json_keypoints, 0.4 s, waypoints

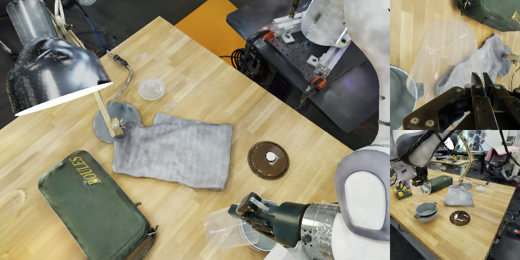R 635 299 191, 35 -61 -71, 21 -69 69, 6. Camera 768 338 786, -26 -37 -89, -82 58 0
{"arm": {"points": [592.6, 372.4, 276.4, 632.1, 308.5, 181.9, 637.6, 290.4, 200.1]}}

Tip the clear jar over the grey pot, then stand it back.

{"arm": {"points": [592.5, 372.1, 280.4, 633.0, 306.1, 188.2, 637.2, 292.3, 202.0]}}
